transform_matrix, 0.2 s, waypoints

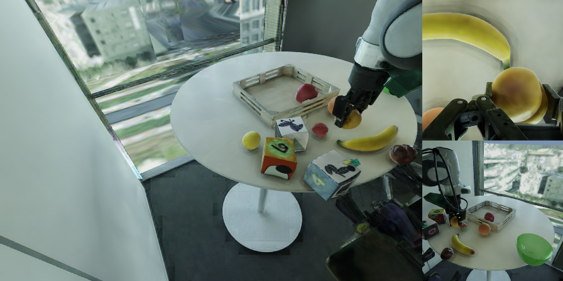R 424 18 94, 1 2 -100, -3 100 2, 58. Camera 156 509 496, 68 -22 -70, -41 -91 -12
matrix: -0.999 -0.031 0.008 0.424 -0.031 0.999 0.019 0.018 -0.009 0.019 -1.000 0.094; gripper: 0.058

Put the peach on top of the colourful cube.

matrix: -0.996 -0.091 -0.002 0.422 -0.091 0.996 0.002 0.100 0.002 0.002 -1.000 0.125; gripper: 0.019
